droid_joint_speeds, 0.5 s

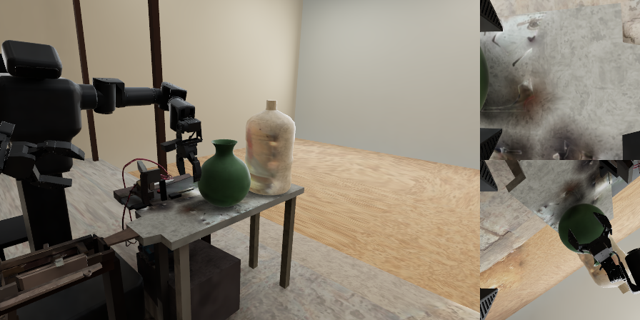R joints -57 -66 71 -118 -11 -18 30, 395 10 318, 14 92 -37, 58 22 78, 108. L joints -85 99 -98 -127 -8 26 -78, 300 443 155, -1 9 -100, -100 8 1, 108. Camera 1243 -222 571, -67 69 -27, 72 70 2

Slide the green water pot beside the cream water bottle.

[0.00, 0.00, 0.00, 0.00, 0.00, 0.00, 0.00, 0.00, -0.05, -0.02, 0.06, -0.16, 0.00, 0.17, -0.13, 0.00]
